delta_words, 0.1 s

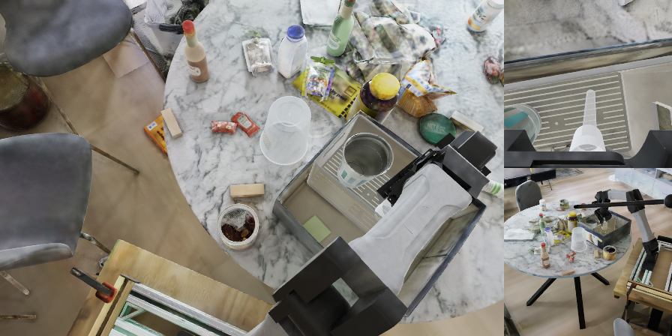R 283 681 164, 20 97 16, 60 0 -80, 44. Camera 749, 0 94 35, 100 0 0

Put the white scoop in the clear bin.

R down 10 near 1 tipaway 0 close 3
